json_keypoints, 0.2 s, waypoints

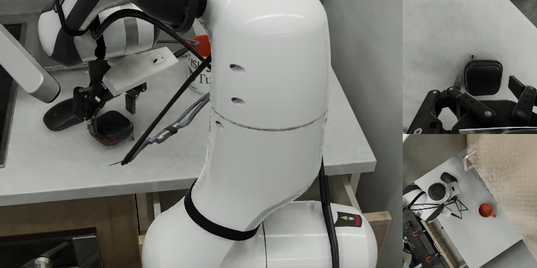R 489 193 218, -1 6 -100, -61 79 5, 83. Camera -404 100 990, 74 -7 -67, -9 -100 0
{"arm": {"points": [489.7, 185.4, 337.8, 520.2, 152.2, 215.4, 457.2, 233.0, 220.8]}}

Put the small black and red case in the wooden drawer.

{"arm": {"points": [488.9, 186.7, 325.4, 519.6, 153.3, 203.0, 456.6, 234.2, 208.2]}}
